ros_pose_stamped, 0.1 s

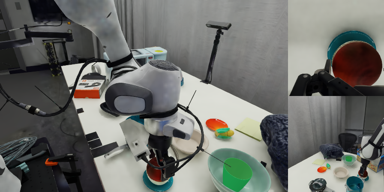R 447 -118 54, -1 0 -100, 9 100 0, 88. Camera 237 -435 519, 40 78 -47, 89 -45 0
pose: {position: {x: 0.4468, y: -0.1185, z: 0.0538}, orientation: {x: -0.048, y: -0.999, z: 0.002, w: 0.004}}
gripper: {position: 0.0882}

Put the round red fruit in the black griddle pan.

pose: {position: {x: 0.4512, y: -0.1193, z: 0.0495}, orientation: {x: -0.048, y: -0.999, z: 0.000, w: 0.000}}
